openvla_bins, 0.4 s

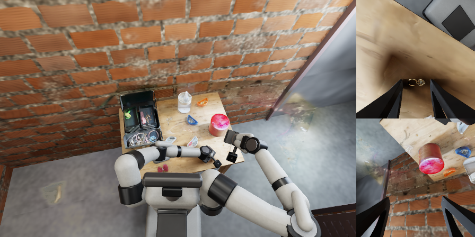R 297 105 971, 17 5 98, -93 -32 18, 69. L 189 280 1301, -3 52 86, -74 56 -37, 37. Camera 1267, 1 -52 -85

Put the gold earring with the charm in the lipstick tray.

128 128 128 128 128 128 198 130 128 128 127 128 127 56
